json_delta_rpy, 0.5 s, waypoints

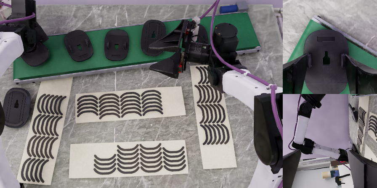R 406 -46 191, 22 97 -10, -16 -6 -99, 85. L 510 364 66, 52 45 -73, 66 -75 1, 64. Camera 2 -5 863, 39 -1 -92, 3 -100 2

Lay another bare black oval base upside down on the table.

{"right": {"position": {"x": 0.0, "y": 0.1, "z": -0.2}, "grip": 1.00}, "left": {"position": {"x": -6.6, "y": -37.5, "z": 95.8}, "rotation": {"roll": -11.7, "pitch": -13.8, "yaw": -0.2}, "grip": 0.58}}
